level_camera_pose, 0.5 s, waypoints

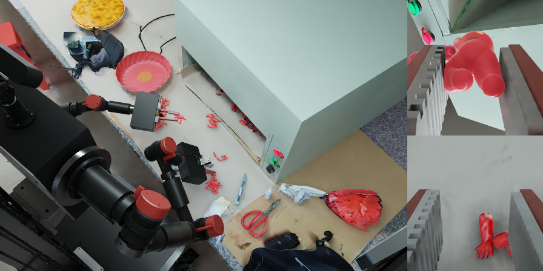R 32 1198 609, 67 72 17, 25 0 -97, 23. L -106 1091 778, 98 2 -17, 17 -34 92, 18. Camera 1248, 0 84 54, 100 0 0
R508800402567572517525500403023 L473773444598502483517466592018

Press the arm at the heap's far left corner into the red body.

R510801402563572530542501409015 L474773445599502483505402520013
